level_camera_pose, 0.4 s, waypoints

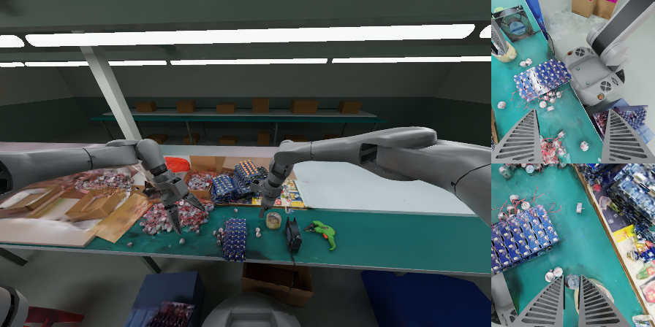R 83 625 472, -15 99 7, 45 0 89, 24. L -234 525 367, 37 90 -23, -51 0 -86, 118. Base. Camera 725, 0 54 84, 100 1 0
R521656368485599507545500589024 L442631342537590477449500414118 B500500500

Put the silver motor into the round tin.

R537656371484598506536500593019
